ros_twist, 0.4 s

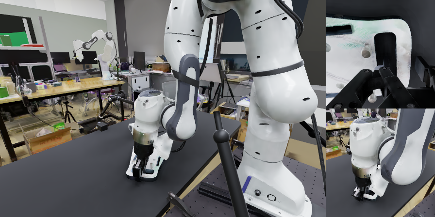R 337 248 21, 12 8 -99, -55 83 0, 40. Camera -94 534 485, 68 -65 -33, -69 -72 0

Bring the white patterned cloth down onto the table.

twist: {linear: {x: 0.000, y: 0.002, z: 0.000}, angular: {x: 0.00, y: 0.00, z: 0.00}}
gripper: {position: 0.040}
